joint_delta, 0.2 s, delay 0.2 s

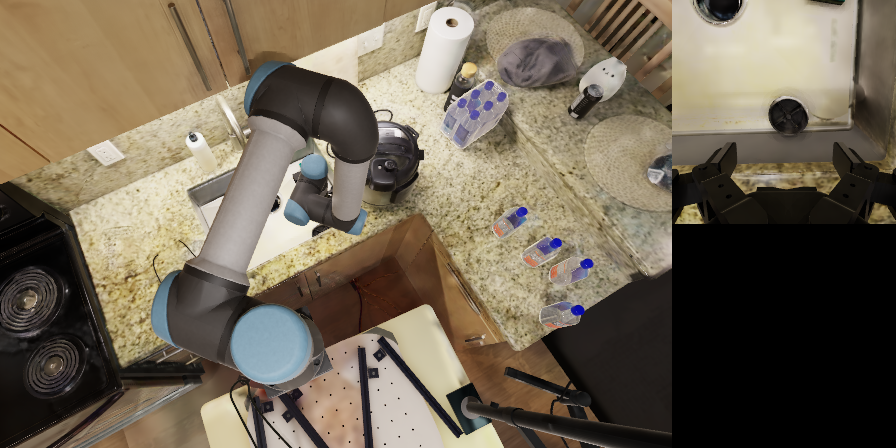R joints -224 -10 106 -185 -89 -46, 429 -228 217, -2 3 -100, 4 -100 -3, 85. Camera -81 -73 1458, 33 -15 -93, -41 -91 0

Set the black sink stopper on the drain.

R513694286544464591500
